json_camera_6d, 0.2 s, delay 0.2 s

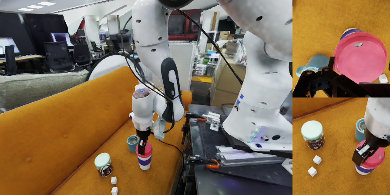R -9 271 637, 4 85 52, -19 52 -83, 89. Camera 732, -4 -88 -48
{"arm": {"position": [-0.009, 0.271, 0.637], "rotation": [0.980, 0.071, -0.184, -0.194, 0.519, -0.832], "gripper": 0.089}}

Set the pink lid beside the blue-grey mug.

{"arm": {"position": [-0.011, 0.274, 0.640], "rotation": [0.982, 0.070, -0.177, -0.187, 0.524, -0.831], "gripper": 0.089}}
